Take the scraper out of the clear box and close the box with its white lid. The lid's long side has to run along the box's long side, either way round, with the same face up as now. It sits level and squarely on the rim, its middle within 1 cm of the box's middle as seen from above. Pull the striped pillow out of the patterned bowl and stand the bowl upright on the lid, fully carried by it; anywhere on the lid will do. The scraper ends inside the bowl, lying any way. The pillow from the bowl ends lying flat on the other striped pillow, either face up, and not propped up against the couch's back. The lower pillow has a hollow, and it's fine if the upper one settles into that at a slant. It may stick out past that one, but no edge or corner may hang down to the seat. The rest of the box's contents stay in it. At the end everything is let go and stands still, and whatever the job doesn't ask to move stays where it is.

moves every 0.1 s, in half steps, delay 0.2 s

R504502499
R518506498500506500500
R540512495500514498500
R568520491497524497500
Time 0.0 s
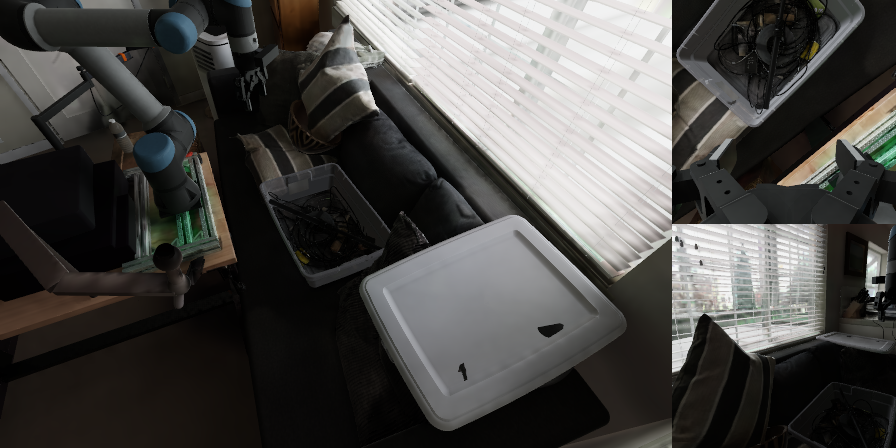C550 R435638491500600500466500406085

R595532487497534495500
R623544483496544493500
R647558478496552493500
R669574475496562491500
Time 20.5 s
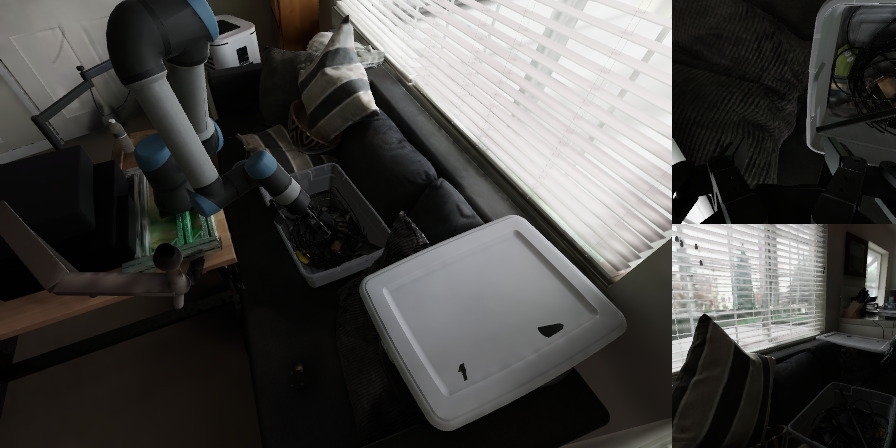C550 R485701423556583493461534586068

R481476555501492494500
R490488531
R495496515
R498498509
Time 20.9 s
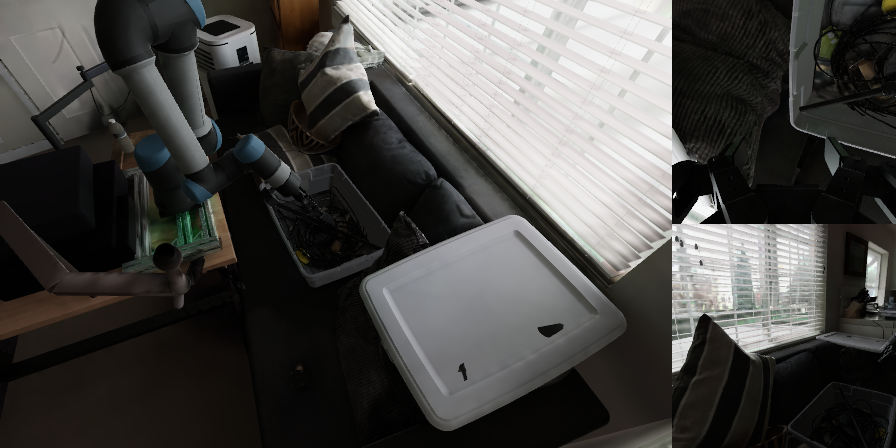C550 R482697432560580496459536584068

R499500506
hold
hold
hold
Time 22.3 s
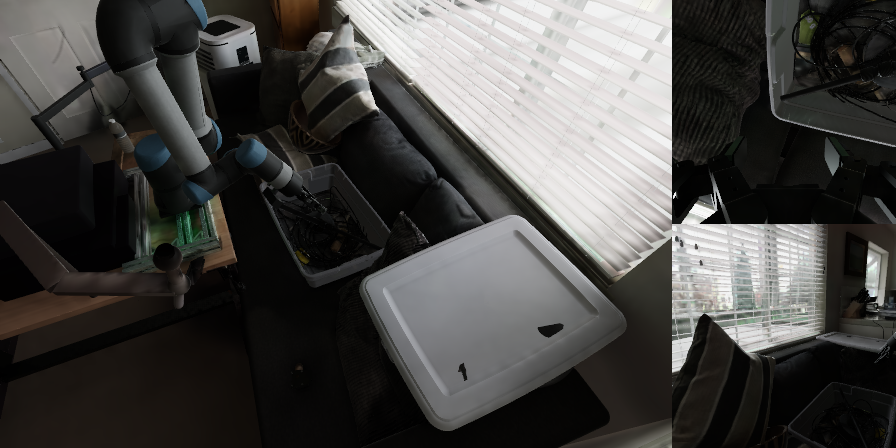C550 R483700439559580509454524585068

R534518570580488499500
R537506568587492497500
R542492560595496494500
R547476547600500490500
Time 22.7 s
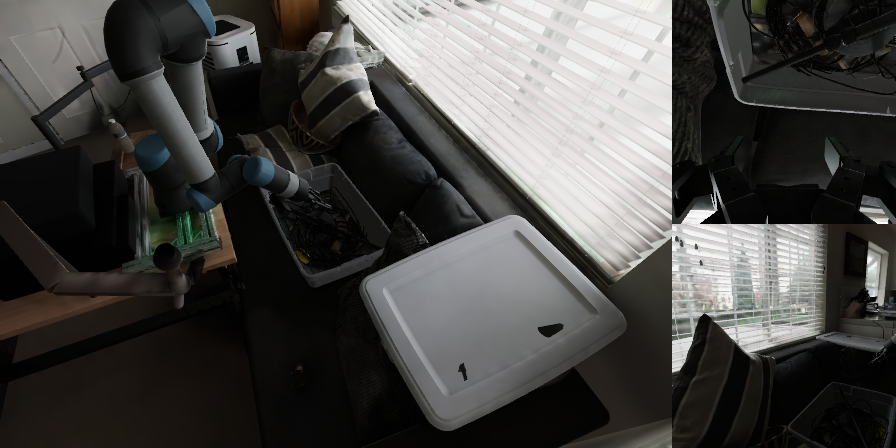C550 R487703448558574535448500585068

R553462529606508489500
R559448506608514487500
R564438476612522486500
R570432444611528484500
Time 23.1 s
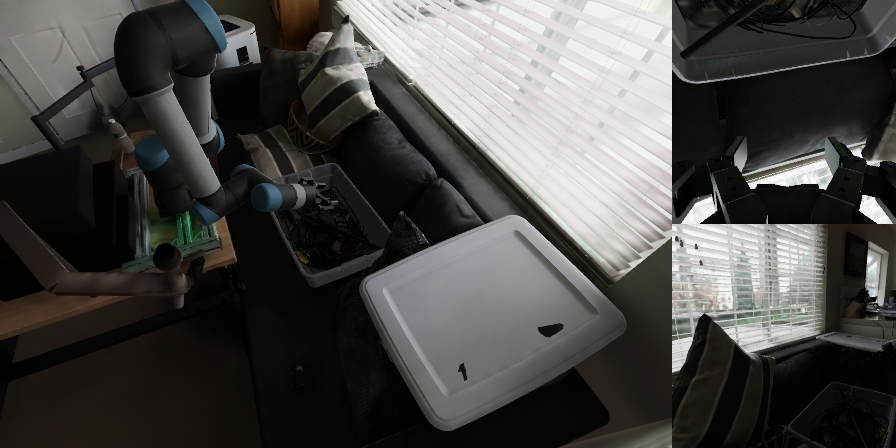C550 R492701456559552562446468578068

R573432412611536484500
R573438377609544484500
R573450347607552485500
R567464320603558486500
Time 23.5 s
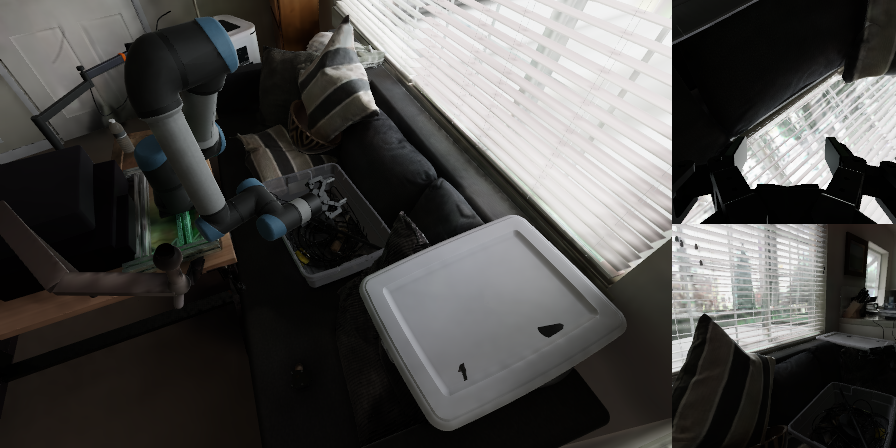C550 R500693452568516572450438561068

R560484296599562486500
R550504278594566490500
R537524269589568493500
R522544266581570495500
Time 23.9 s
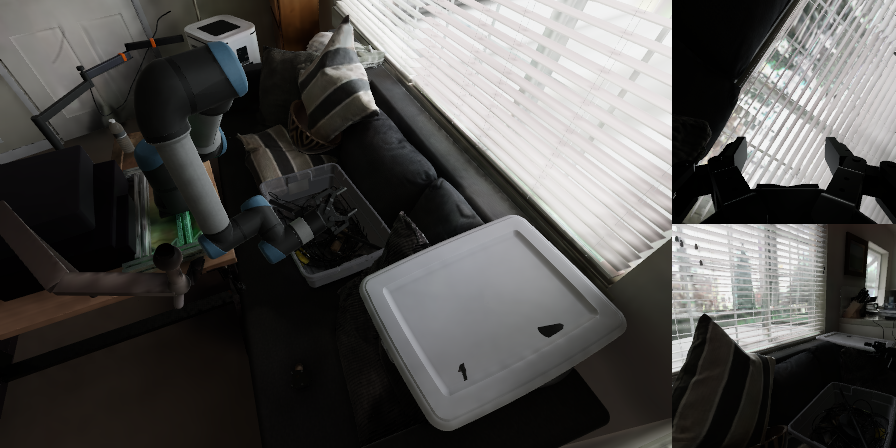C550 R508688433582483555457419539068

R509562269573570498500
R497574280566568500500
R486584294560564503500
R478586314552558503500
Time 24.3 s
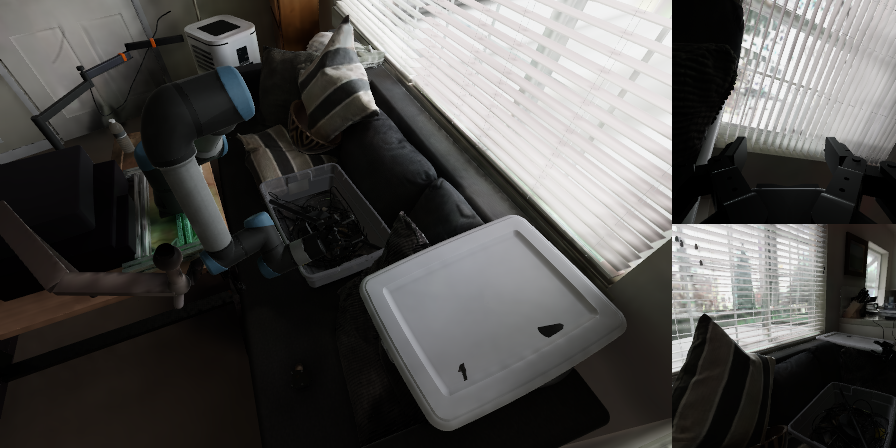C550 R512691407592467521463409520068

R473586338544552505500
R470578363536544504500
R472566391528536504500
R477550421521526504500
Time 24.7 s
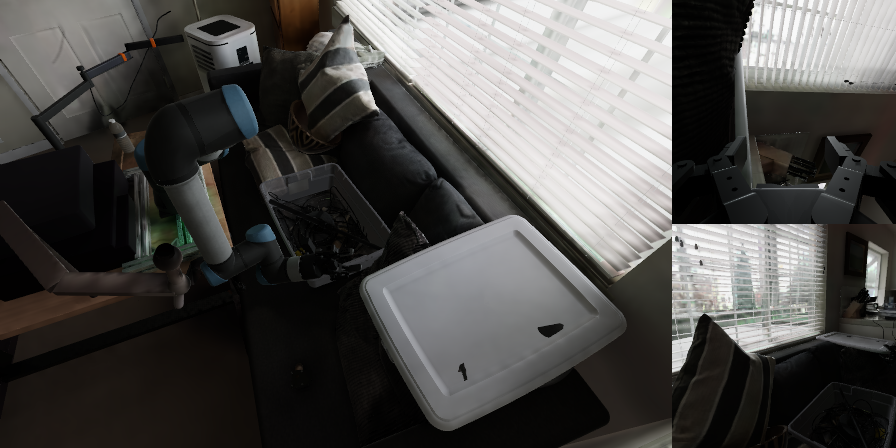C550 R511700385594467491467406507068

R485534448513516503500
R489522468509510502500
R494514481504506501500
R495508487
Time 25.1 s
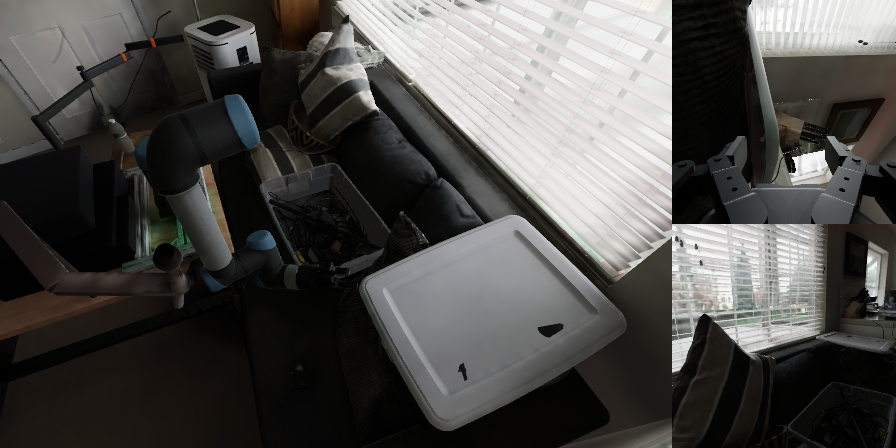C550 R508706375592470477469405502068

R496506491
R496504493
R497504495
R497504497
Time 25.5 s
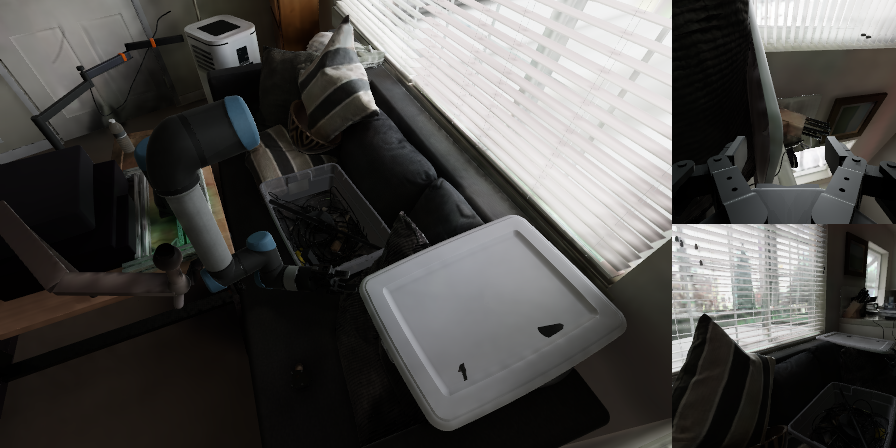C550 R508707373592470475470405501068

hold
hold
hold
hold
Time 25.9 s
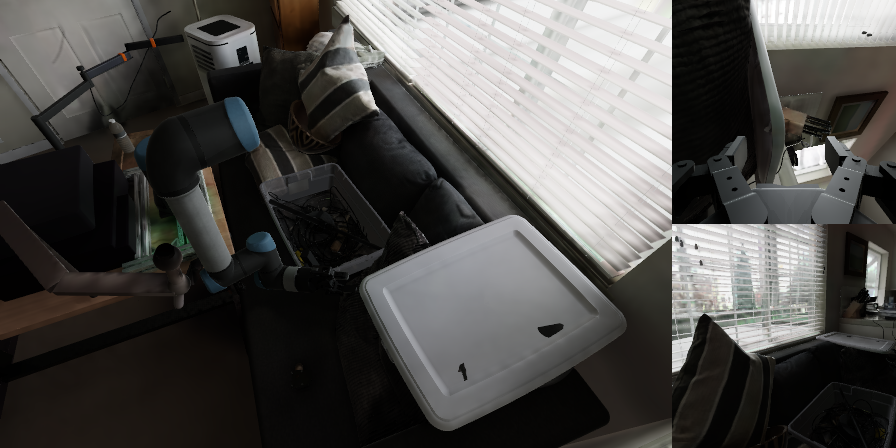C550 R507708373592471474470405501068

hold
R521496493
R567494479
R614488467
R626486468
R604488477
R571492489
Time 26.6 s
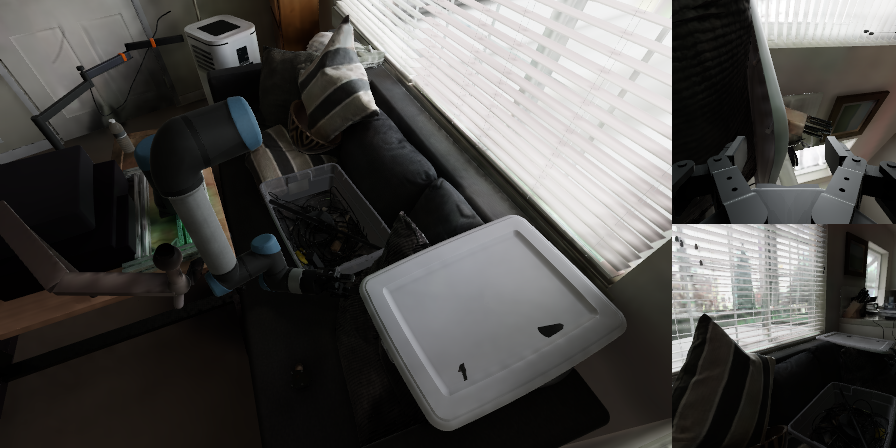C550 R513707370592470474470405502068

R540496497
R521498502
R511500502
hold
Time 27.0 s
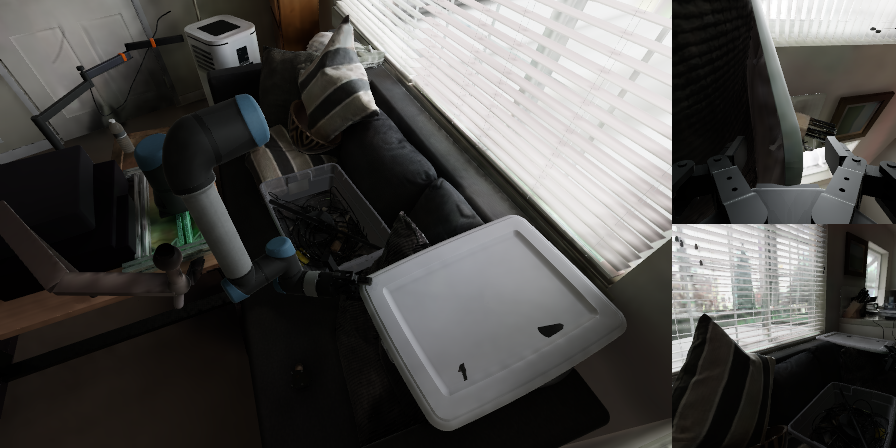C550 R523706367592470474470405502068

R497502503
R492502502
R492502502
R492500502
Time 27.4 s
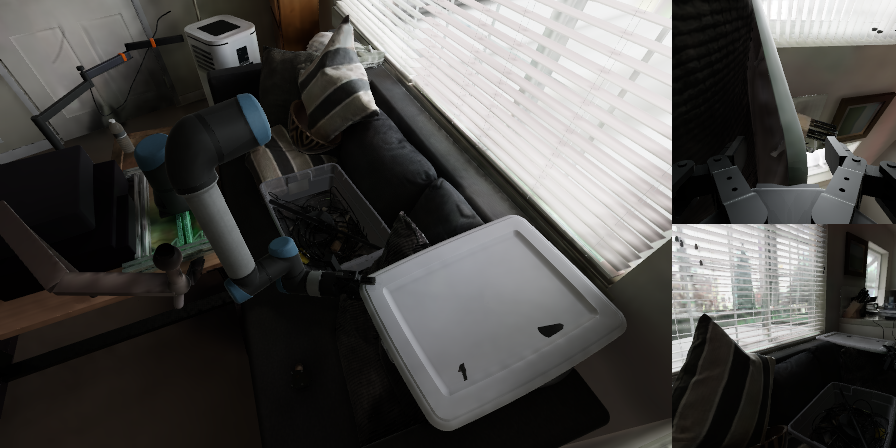C550 R525706368592470474470405501068

R494500499
R496500499
R497498497
hold
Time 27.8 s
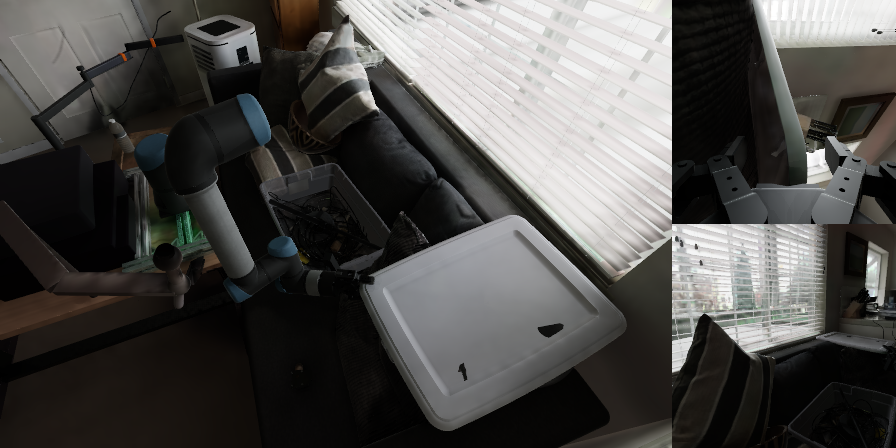C550 R524706368592471474470405501068

R502498498
hold
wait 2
R502498500500500502460
R502498500500500502460
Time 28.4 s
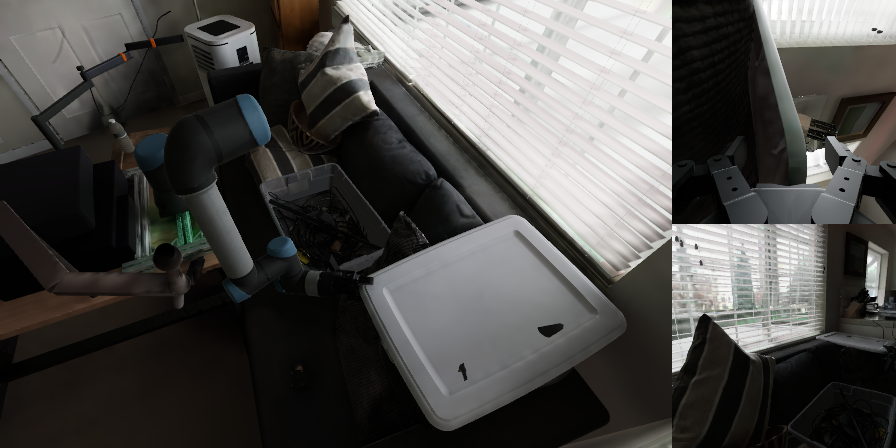C550 R524707368592471474470405501068

R502498500498500500460
hold
R500496500498500500460
R500498500500500500460
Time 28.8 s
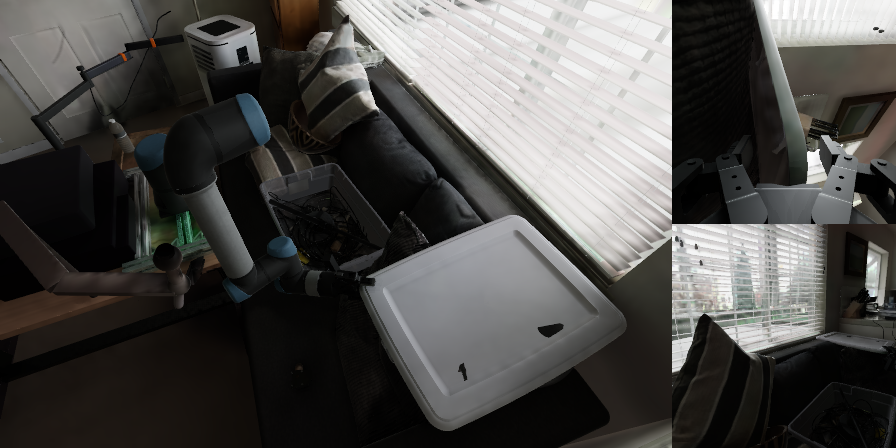C550 R524707368592471474470404501044

R500498502500500500470
R500500502500500500473
R500500502500500500478
R500500500500500500486
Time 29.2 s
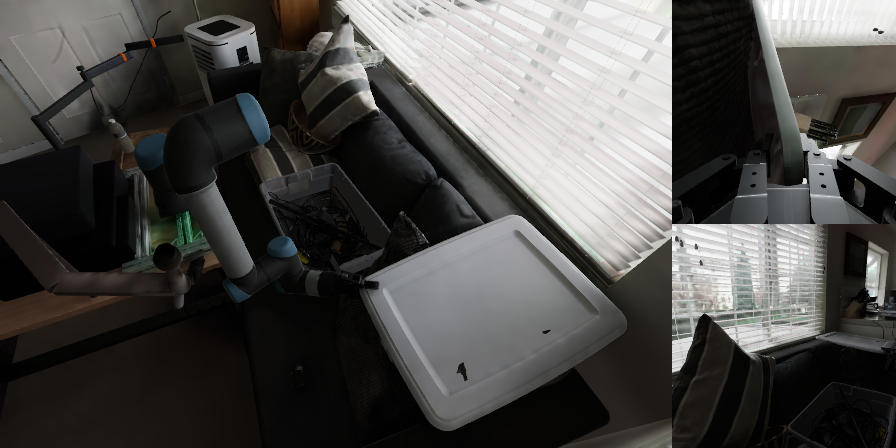C550 R524706368592471474470404502018

R500500500500500500490
R500500500500500500490
R500500500500500500490
hold
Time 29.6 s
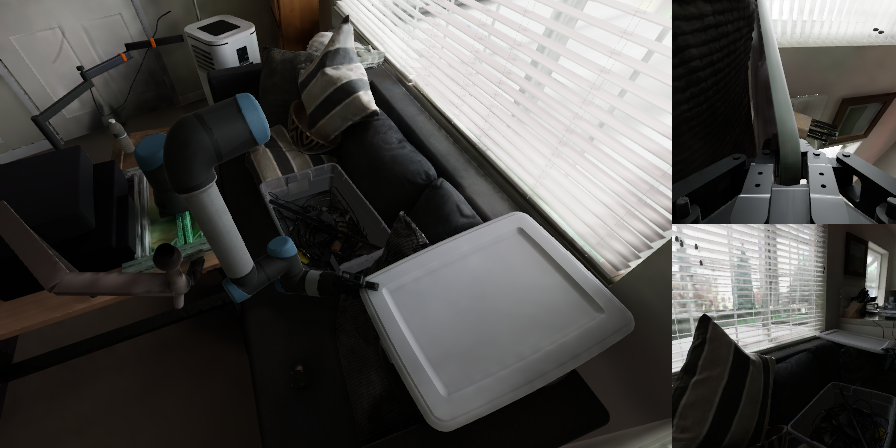C550 R524706368592471474471404502011

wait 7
R500490500500498500490
R502462498498494502490
R499420494497488505490
R494368493493480508490
R485318495490472510490
R469276507489466515490
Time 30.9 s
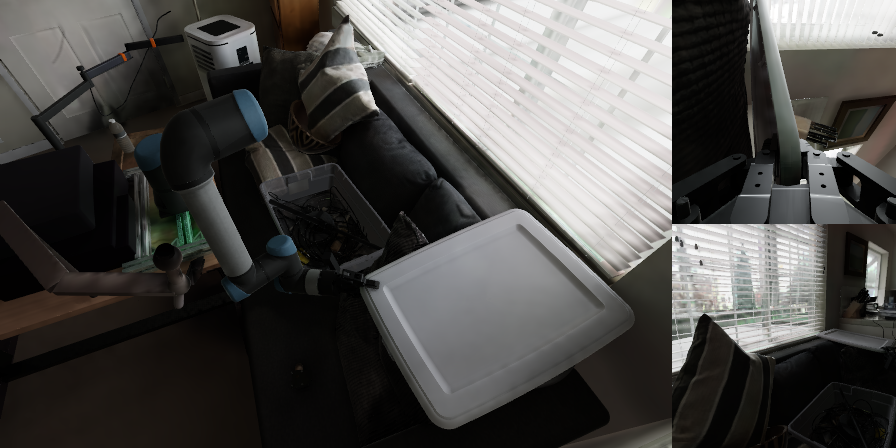C550 R524702368593472477471404501011

R446246524487460517490
R450296525491468514490
R430288546489466515490
R413284568489464517490
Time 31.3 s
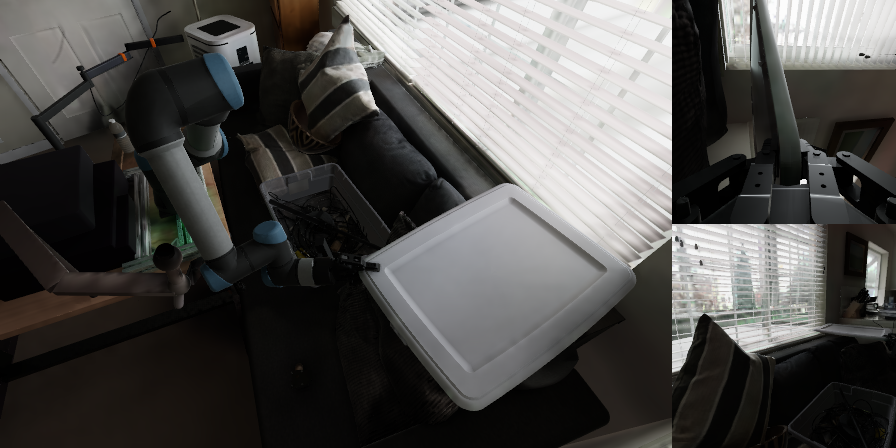C550 R522678368597476490476403502011

R391274593490462519490
R409322579491470516490
R398328596491470516490
R396344605493470516490
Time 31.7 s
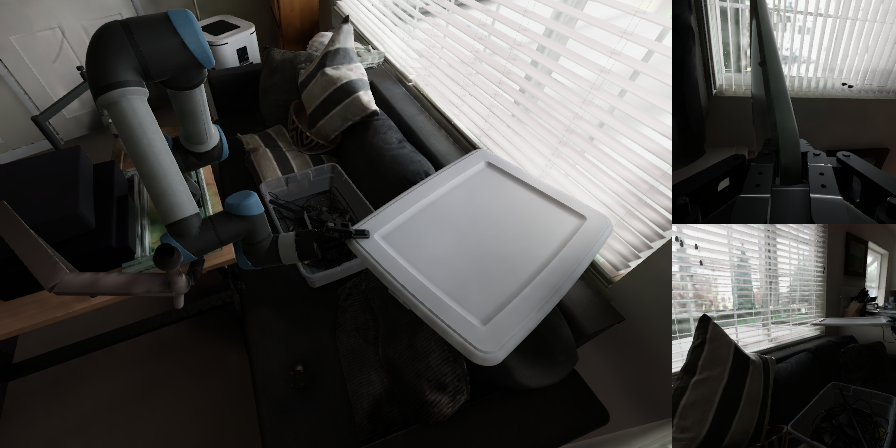C550 R513652375598483506482402504011

R394354613493470516490
R399374610493474514490
R419406589496480511490
R444440561498488509490
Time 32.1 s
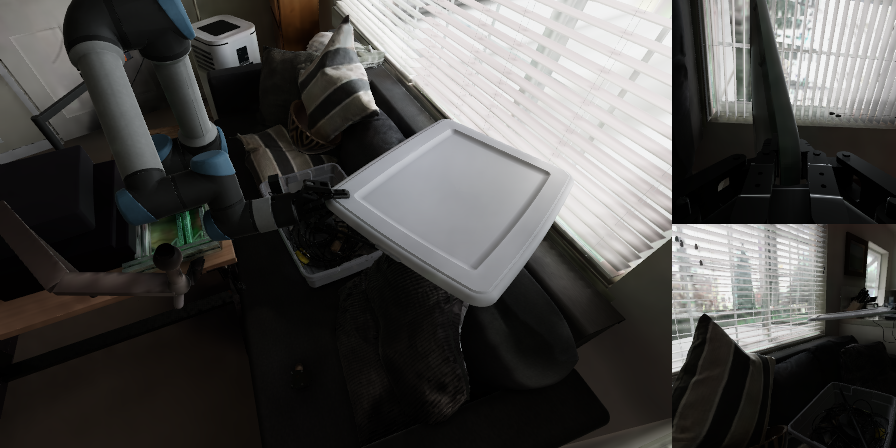C550 R501633388598489519488401505011

R467466536499492504490
R481484516
R491494506
R494498501
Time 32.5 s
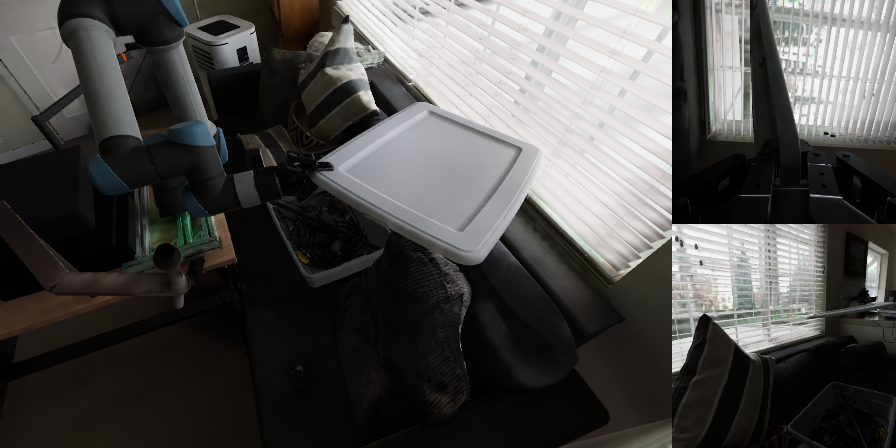C550 R493624397596493526491401506011

hold
hold
hold
hold
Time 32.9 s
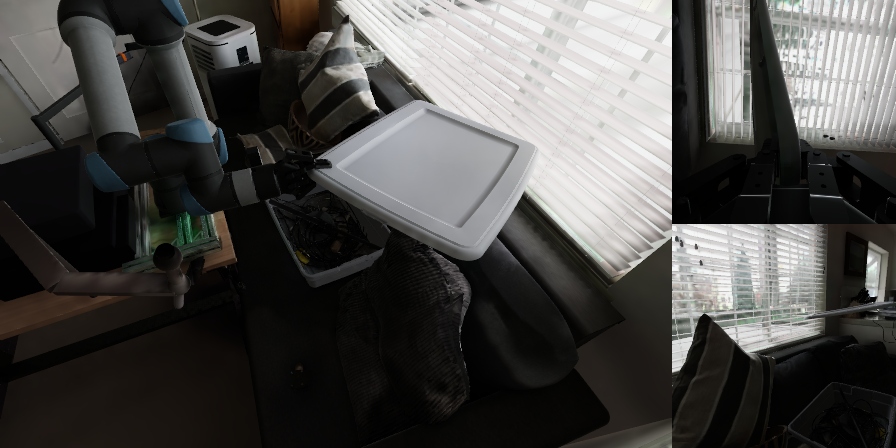C550 R493623397596494527492401506011

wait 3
R500506502500498502490
R498522511501494504490
R491546526502484510490
R483574543503474514490
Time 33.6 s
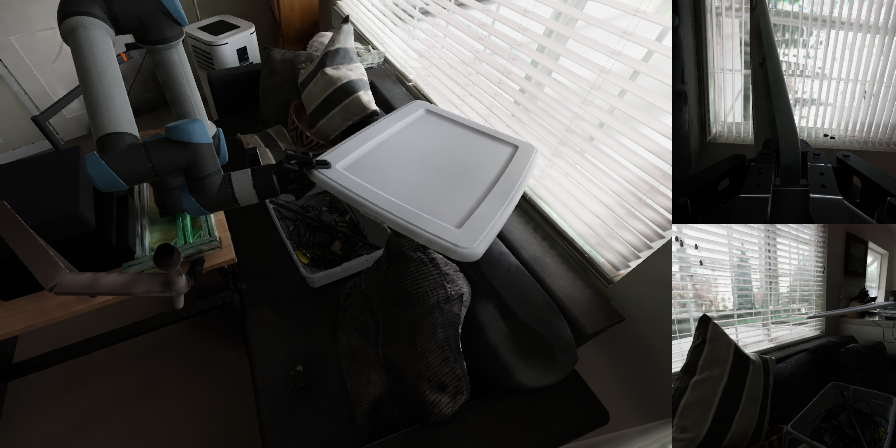C550 R492623397596494527492401506011

R471598562504462518490
R454614580506450519490
R435620596510440516490
R415618609515430513490
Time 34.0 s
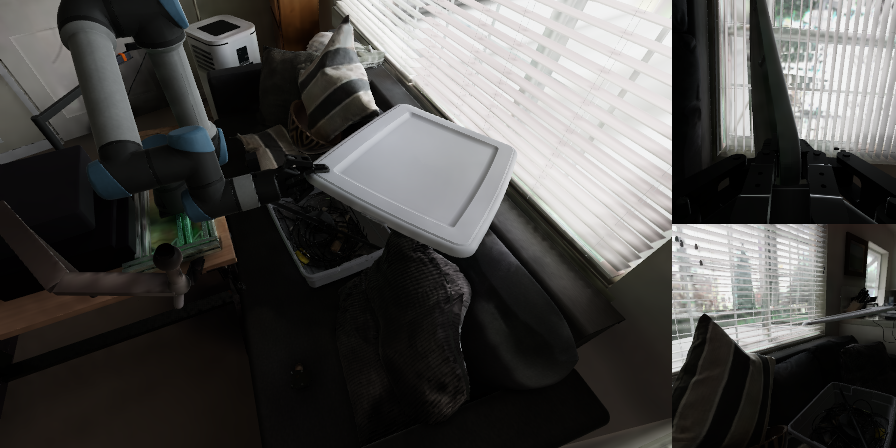C550 R491631402593498536496400505011

R397604617520424506490
R380582616526420496490
R366560609530420489490
R355536595535422482490
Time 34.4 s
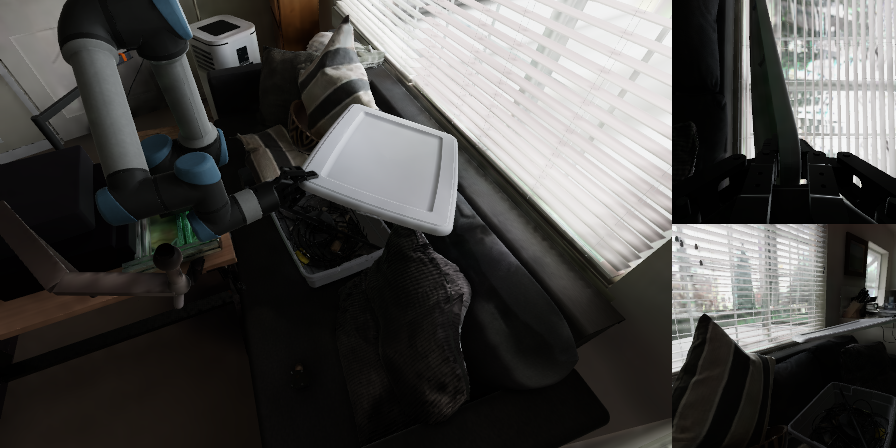C550 R482645414580502560502400500011

R351514578540428475490
R355498558541434471490
R363486540542444468490
R380480524540452469490
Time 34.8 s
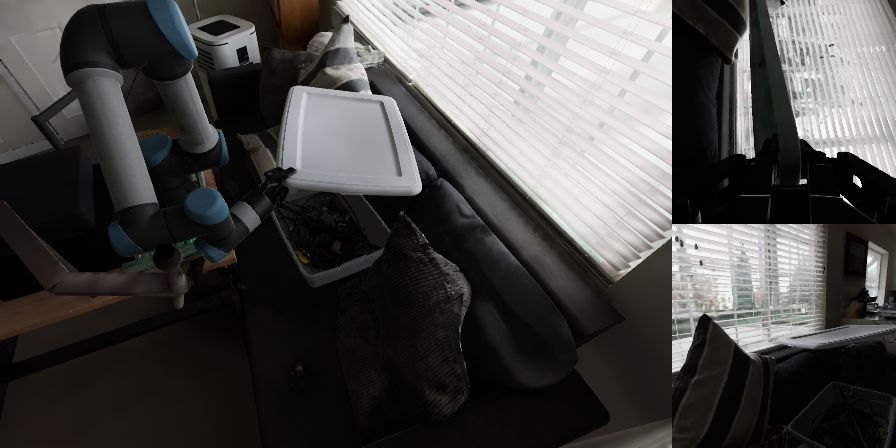C550 R465651427557489581499401487011

R400478512535464474490
R427482504526474480490
R453488500517484486490
R471492498510490492490
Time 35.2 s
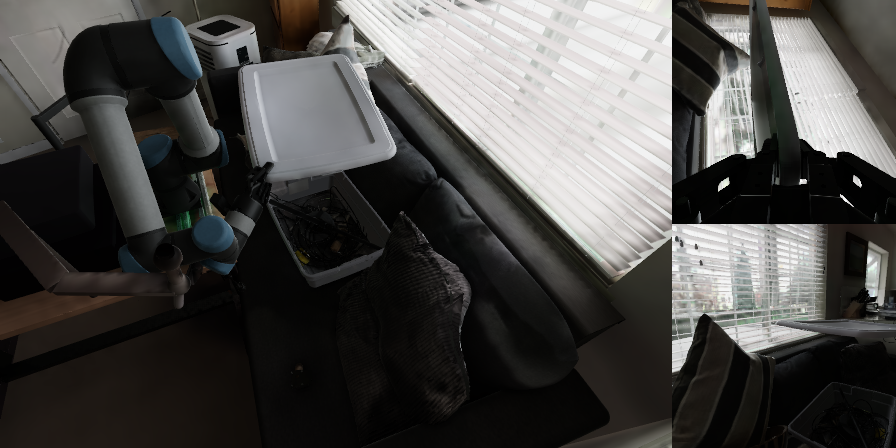C550 R450649431536469588491405471011

R485496497507494496490
R491498498
R496498499
hold
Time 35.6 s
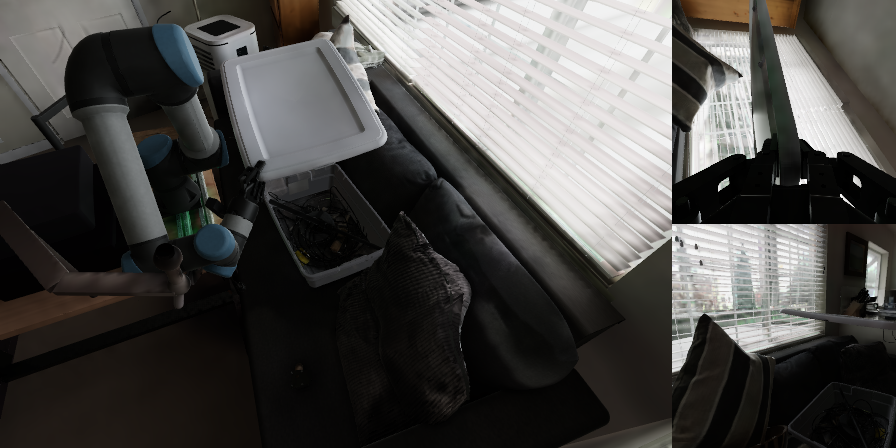C550 R446648431530464588489407465011

hold
hold
hold
hold
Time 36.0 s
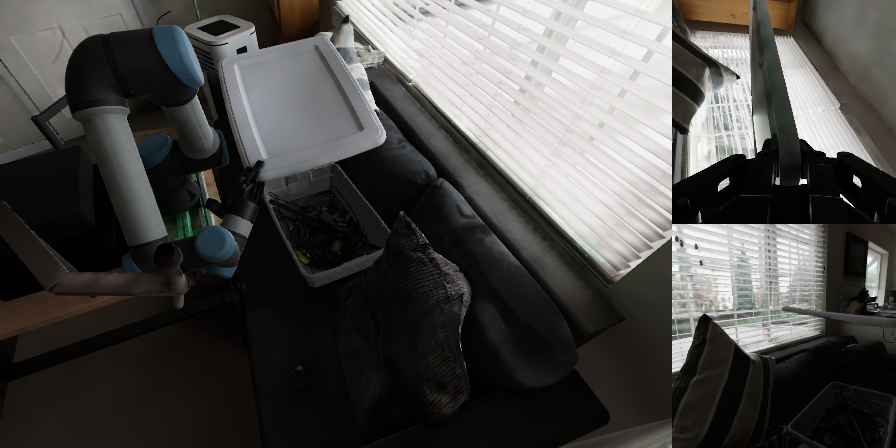C550 R446648431530462588489407464011

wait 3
R507516496498500500490
R523560485492496502490
R545624470483492506490
R573700457475488509490
R596772450466484514490
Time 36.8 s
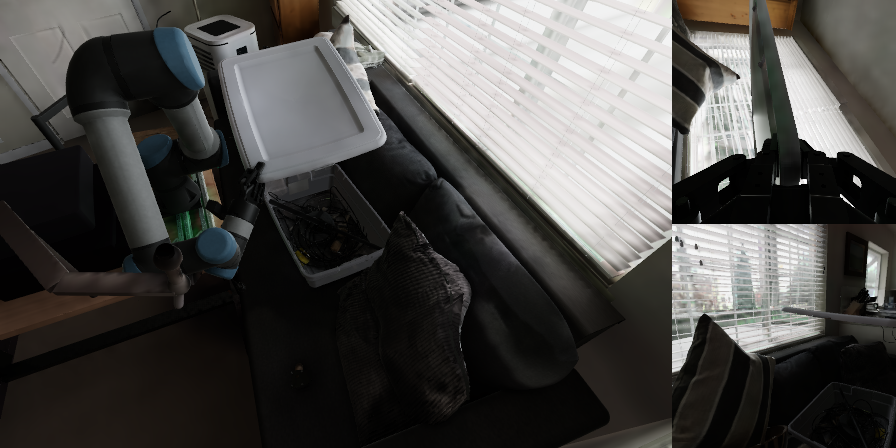C550 R446650430529463588489407464011

R582732462472486512490
R591768466470486513490
R567700479477490509490
R576734483475490509490
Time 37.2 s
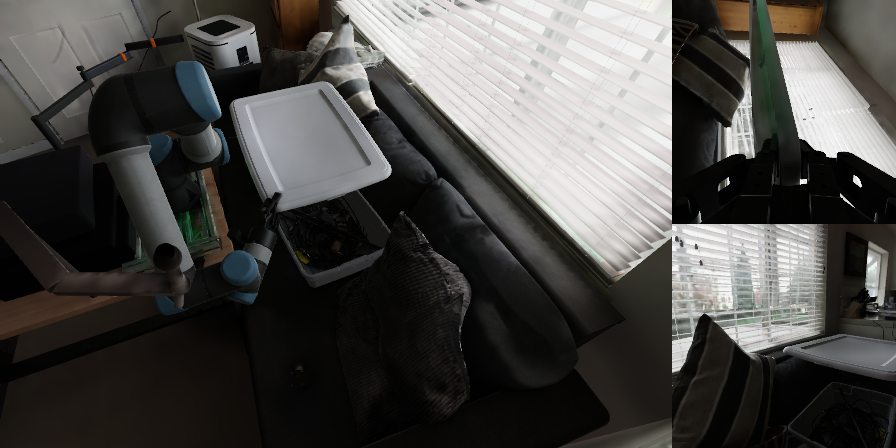C550 R456676425526474593495403475011

R580752491474490510490
R565704496479492507490
R562700501479492507490
R548658504485494505490
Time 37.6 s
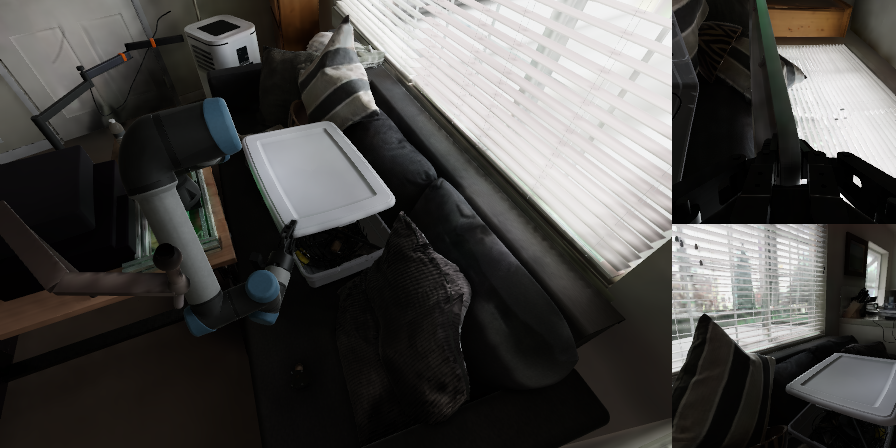C550 R464703422522485596500401485011

R534612505488496503490
R521572504492498502490
R513540503
R507520503
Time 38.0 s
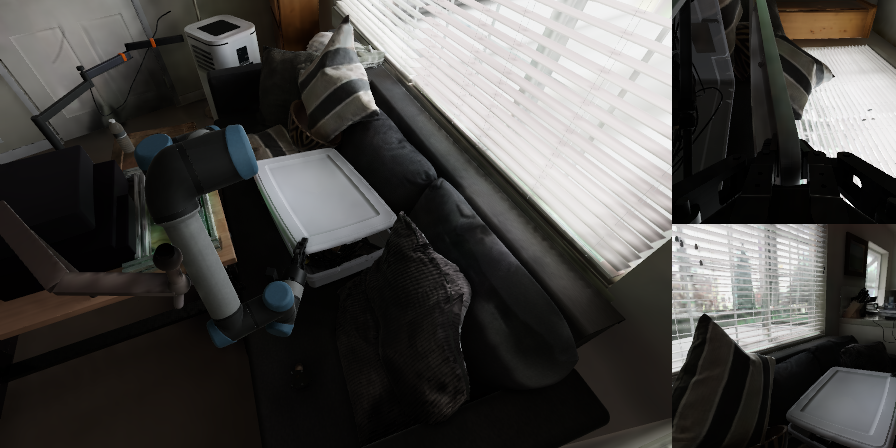C550 R470723422520492598502400492011

R505510503
R503506503
R503504503
hold
